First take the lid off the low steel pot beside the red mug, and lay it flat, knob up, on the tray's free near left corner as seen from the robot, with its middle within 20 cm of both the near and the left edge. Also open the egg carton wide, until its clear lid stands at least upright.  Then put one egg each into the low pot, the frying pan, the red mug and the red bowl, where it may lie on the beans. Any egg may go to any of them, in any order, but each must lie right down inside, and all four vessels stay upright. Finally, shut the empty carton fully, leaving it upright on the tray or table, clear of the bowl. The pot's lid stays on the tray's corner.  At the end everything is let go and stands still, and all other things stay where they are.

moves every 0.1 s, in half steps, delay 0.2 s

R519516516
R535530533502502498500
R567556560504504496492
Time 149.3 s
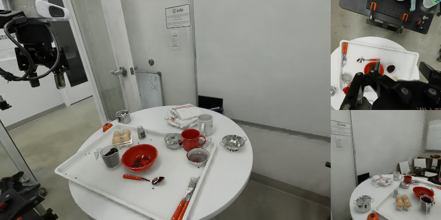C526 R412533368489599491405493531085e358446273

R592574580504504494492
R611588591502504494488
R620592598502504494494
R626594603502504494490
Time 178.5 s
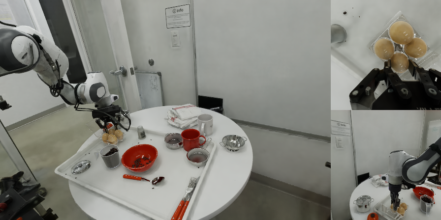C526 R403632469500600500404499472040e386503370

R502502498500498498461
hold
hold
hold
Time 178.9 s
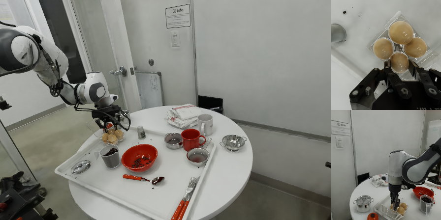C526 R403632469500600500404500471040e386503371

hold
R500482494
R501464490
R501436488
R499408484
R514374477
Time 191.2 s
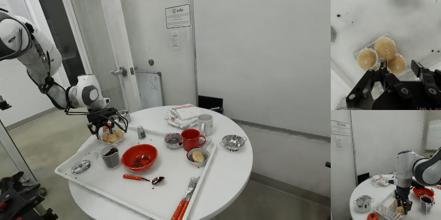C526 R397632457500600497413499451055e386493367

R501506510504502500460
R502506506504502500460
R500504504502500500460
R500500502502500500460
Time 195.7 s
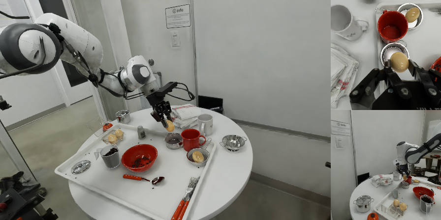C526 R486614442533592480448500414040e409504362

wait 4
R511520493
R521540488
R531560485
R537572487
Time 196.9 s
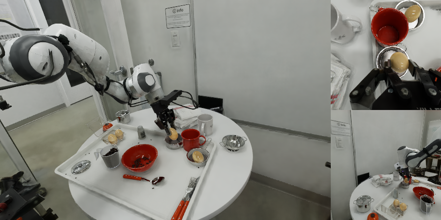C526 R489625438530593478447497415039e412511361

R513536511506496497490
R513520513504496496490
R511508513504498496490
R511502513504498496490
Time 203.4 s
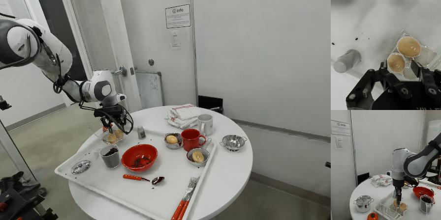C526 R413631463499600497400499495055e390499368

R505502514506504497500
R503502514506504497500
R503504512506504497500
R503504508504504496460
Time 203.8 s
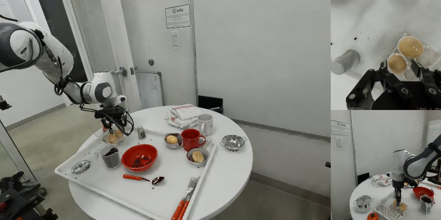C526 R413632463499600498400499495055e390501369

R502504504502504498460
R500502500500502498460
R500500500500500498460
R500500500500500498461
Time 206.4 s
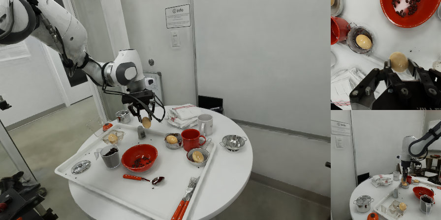C526 R458609449505600501400505500040e404487357

R654492456508494501490
R658498461508494501490
R649506464508494501490
R637510467506494502490
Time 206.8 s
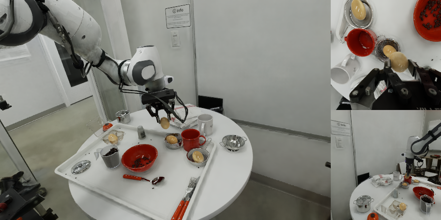C526 R481607438508600503400508500040e412488352

R608514477504494504490
R583514487504494504490
R548510502503494506490
R521506510503494506490
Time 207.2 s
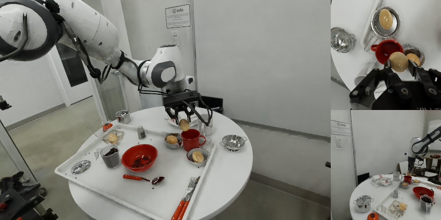C526 R505608429510599506401510500040e421495349

R505500514503494506490
R499498512502494506490
R497496510502494506490
R495496508502494506490
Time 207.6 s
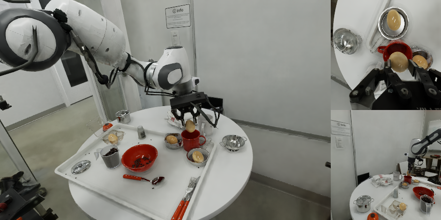C526 R510610429511599506401511499040e424500348

R497496508503496506490
hold
hold
R502502496
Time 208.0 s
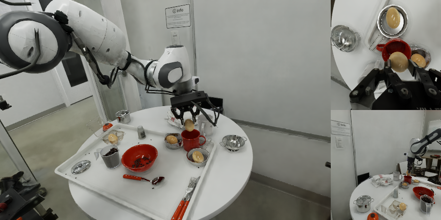C526 R509609430508599507400509497040e424501348

hold
hold
hold
hold
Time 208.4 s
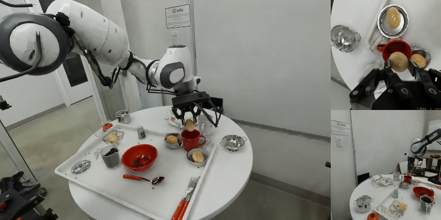C526 R510609430507599507400507497040e425501348

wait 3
R502524502
R505550506
R507568509
R511574511
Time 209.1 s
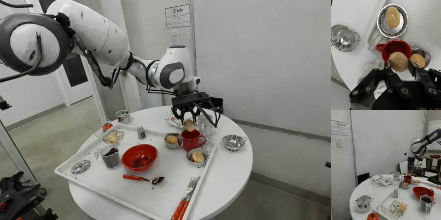C526 R510610430507600507400507497040e425502348

R511568513
R513558513
R513548513502502494490
R511544511502502494490
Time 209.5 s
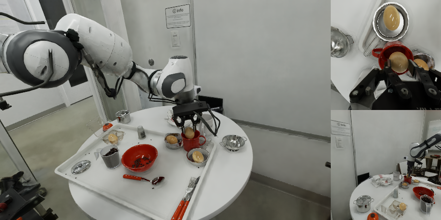C526 R509620429505600506400505497040e426509349

R511530511502502494490
R511518511502502494490
R511508511502502494490
R511504511502502494490
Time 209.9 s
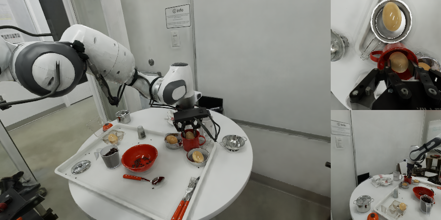C526 R509626430505600506400505497040e427513350

R509502509502502494514
R507502507502502496510
R504504504500502496510
hold
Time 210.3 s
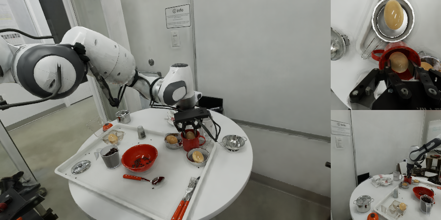C526 R510627430506600507400507497042e427514350

hold
hold
hold
hold
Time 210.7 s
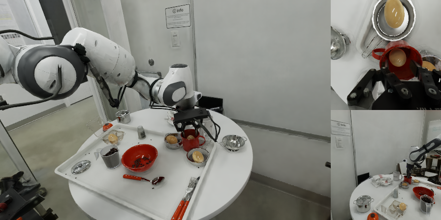C526 R510627431507599508400508498050e427515350

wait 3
R500484496
R498466494
R497440494
R495416494
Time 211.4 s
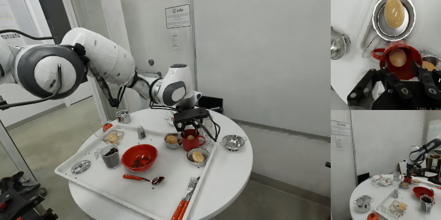C526 R510627431508599507400508498050e427514350

R462394495
R428382494496500506500
R376408500493502507500
R337438503491506509500
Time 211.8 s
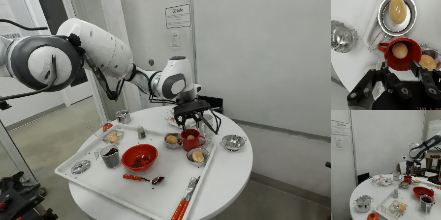C526 R511617434510599509401510498050e425509350

R313466503491508509500
R307484502491508507500
R311488501492510505500
R318488497492510505500
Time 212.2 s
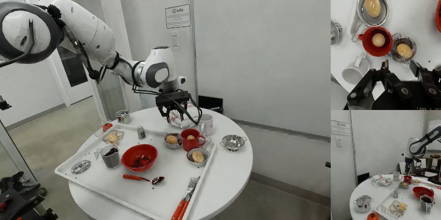C526 R492609440507599508400507501050e417495352

R324484498494510505505
R325482500494510503505
R327480502494510503505
R329480504494510503500
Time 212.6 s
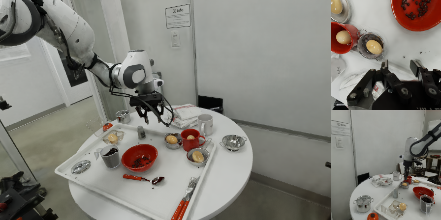C526 R465611445504600505400504507053e407487355

R331482504494510503500
R333484506494510503500
R337494507496508504500
R341506507496508504500
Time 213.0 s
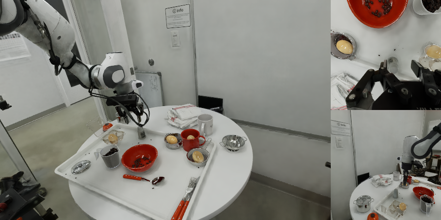C526 R439610450502600502401502513055e397482357

R363528505496506504500
R386546501
R420554499
R444556497
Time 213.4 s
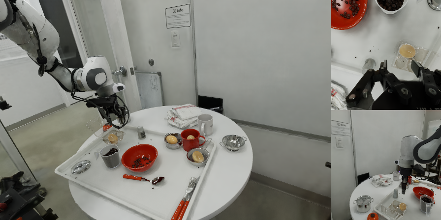C526 R416613454501600500402501517055e388481360

R468538495
R482518497
R490502499
R490494499
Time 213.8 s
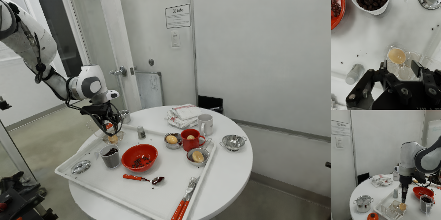C526 R408621454501600500402501518055e385484363

R490492499
R490494499
R490494499
R492494497
R496494498
R498494496
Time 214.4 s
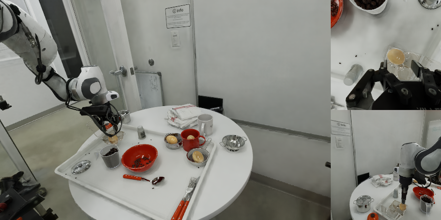C526 R407622454501600500402501518055e385485363

R502494494
R502494494
R500496494
R498498494
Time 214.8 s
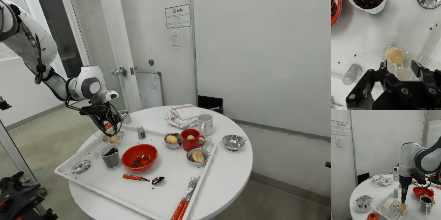C526 R407621454500600500402500518055e385485363

R497500492
R497500492
R499500492
R498498496
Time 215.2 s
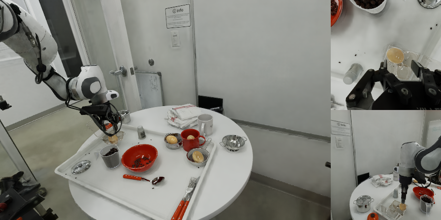C526 R407621454500600500402500518055e386484363

hold
hold
hold
hold
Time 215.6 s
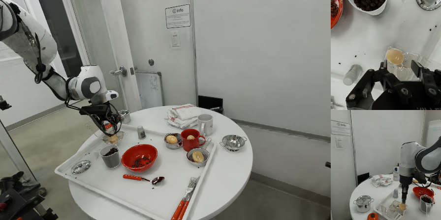C526 R407621454500600500402500518055e386484363

hold
R502520504
R501538508
R503552510
R503562512
R505564518
R506562525
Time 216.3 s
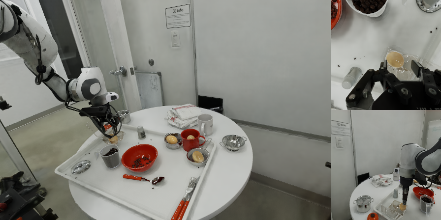C526 R406624452499600498402500518055e386485363

R508548529506500498500
R508534529508500499500
R508524529508500497500
R508516529506500498500
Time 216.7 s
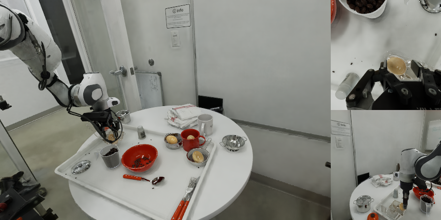C526 R406630451499600497402500518055e386489365

R508516527506500498500
R506516525506500498500
R506516521506500498460
R505514512504500498460
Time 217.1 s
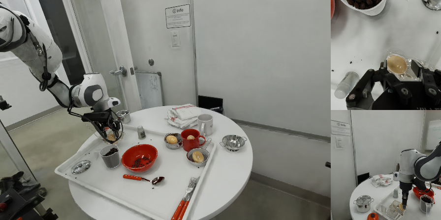C526 R407630453499600498402500518055e386490366

R503508508502500498460
R502502504500500500460
R502500500500500500460
R500500498500500500460
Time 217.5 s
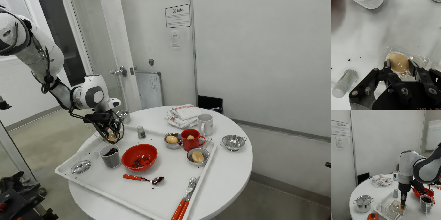C526 R407632455500600500402500518041e387492367

R500500496498500500460
R500500496
R500500496
R500500496
R500500496
R498484494
R499466490
R499438488
R499410484
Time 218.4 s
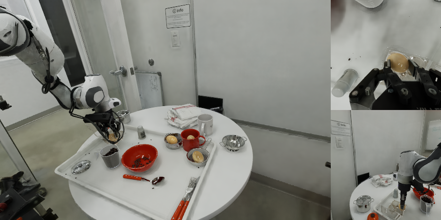C526 R407632455500600500402500518041e387492366

R508374475
R519350463
R546372428
R571402393
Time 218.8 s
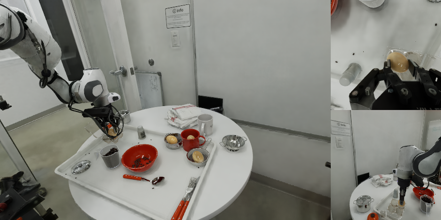C526 R408623457501600501402500518041e387487364

R591442365
R598466352
R598476352
R594478359
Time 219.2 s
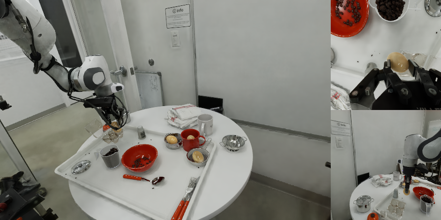C526 R418611449501600500402501519041e388477357

R589478365
R587480371
R574494386506498500490
R560508401506498500490
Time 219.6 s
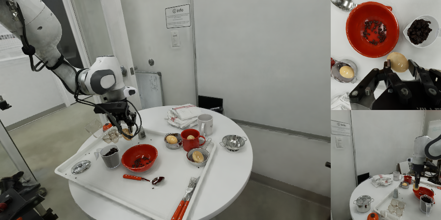C526 R438611426501600497402501519041e396470348

R538518427506498502490
R525522446
R508510473506498502490
R499504490
